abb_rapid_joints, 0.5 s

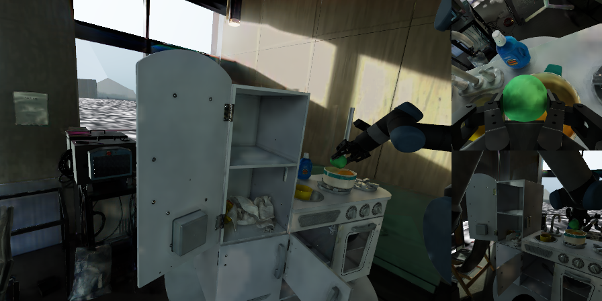R joints -240 -64 108 -158 -54 -22, 563 -417 585, 67 1 -74, -37 -86 -34, 49. Camera 143 510 780, 78 -59 -21, -59 -80 8
MoveAbsJ [-239.9,-63.6,107.7,-157.9,-54.5,-21.8], vmax, fine, tool0;
g_MoveTo 49.3;

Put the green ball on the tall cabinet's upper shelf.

MoveAbsJ [-225.9,-76.8,124.0,-171.1,-70.9,-10.3], vmax, fine, tool0;
g_MoveTo 30.0;
